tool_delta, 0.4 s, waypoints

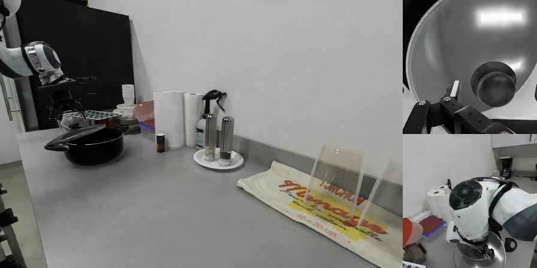R -559 254 855, 31 95 -8, -79 21 -58, 88. Camera 400, 1 31 95, 100 -4 0

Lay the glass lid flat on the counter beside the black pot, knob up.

R498499503500498502460
